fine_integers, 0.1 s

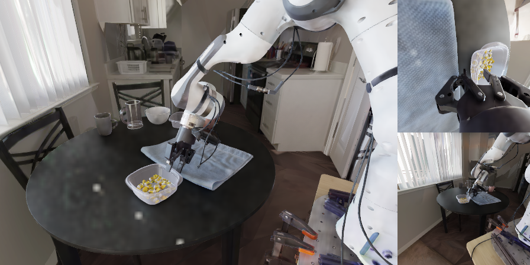R 602 57 50, 8 52 -85, 13 84 53, 56. Camera 139 568 509, 51 -75 -41, -83 -56 0
60159,5686,4990,2266,29711,8485,5572

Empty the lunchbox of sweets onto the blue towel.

60327,5738,4690,2303,29773,8518,1611
